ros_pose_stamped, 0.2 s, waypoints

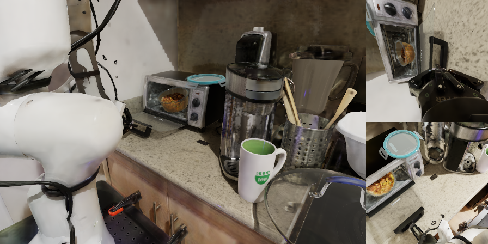R 385 331 47, 87 2 -50, -50 -2 -87, 0. Camera -73 -379 410, 68 62 -39, 67 -74 -1
pose: {position: {x: 0.3852, y: 0.3313, z: 0.0465}, orientation: {x: -0.623, y: 0.602, z: -0.351, w: 0.356}}
gripper: {position: 0.0004}

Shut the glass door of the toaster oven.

pose: {position: {x: 0.4208, y: 0.3367, z: 0.1265}, orientation: {x: -0.658, y: 0.637, z: -0.278, w: 0.289}}
gripper: {position: 0.0000}
